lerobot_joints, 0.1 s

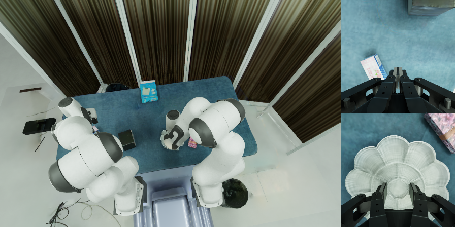R joints 14 6 16 -163 -7 169 56, 306 -58 42, 0 1 -100, -90 -44 -1, 38. L joints 36 -17 -5 -155 -2 137 60, 335 454 192, -1 0 -100, -95 -31 1, 1. Camera -179 -17 1233, 50 -3 -87, -8 -100 -1
{"right_j1.pos": 13.7, "right_j2.pos": 6.3, "right_j3.pos": 16.1, "right_j4.pos": -162.5, "right_j5.pos": -7.4, "right_j6.pos": 168.7, "right_j7.pos": 56.2, "right_grip.pos": 45, "left_j1.pos": 36.0, "left_j2.pos": -17.3, "left_j3.pos": -4.8, "left_j4.pos": -154.7, "left_j5.pos": -2.1, "left_j6.pos": 137.2, "left_j7.pos": 60.1, "left_grip.pos": 2}

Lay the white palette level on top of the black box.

{"right_j1.pos": 14.6, "right_j2.pos": -2.5, "right_j3.pos": 22.3, "right_j4.pos": -160.4, "right_j5.pos": 3.1, "right_j6.pos": 158.1, "right_j7.pos": 53.2, "right_grip.pos": 0, "left_j1.pos": 36.0, "left_j2.pos": -17.3, "left_j3.pos": -4.8, "left_j4.pos": -154.7, "left_j5.pos": -2.1, "left_j6.pos": 137.2, "left_j7.pos": 60.1, "left_grip.pos": 0}
